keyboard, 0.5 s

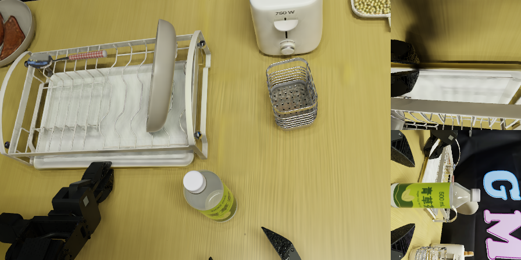R -102 626 61, -46 0 89, 89 0 46, 92. L -375 699 219, 4 66 75, 3 -75 66, 9. Camera 718, -24 90 37, 97 26 0

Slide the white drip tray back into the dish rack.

L> r3 w4 x9
